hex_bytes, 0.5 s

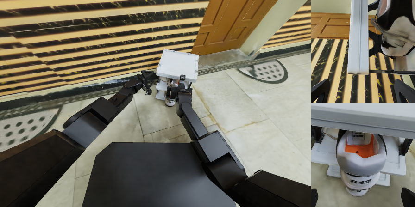R 149 502 396, 6 62 79, 100 0 -7, 98. L -14 473 482, 80 0 60, 0 100 0, 79. Base. Camera 780, 1 86 51, 100 -2 0

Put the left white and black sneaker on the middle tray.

7938166288148218060008107FB6B67F880E80F001800800800
